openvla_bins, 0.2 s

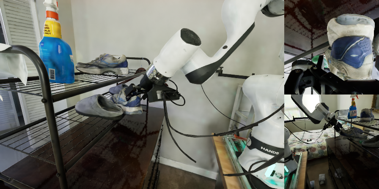R -32 21 575, -49 53 69, -80 4 -59, 88. Camera 404, 4 -96 -28

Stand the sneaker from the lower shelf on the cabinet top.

126 130 131 128 128 128 255
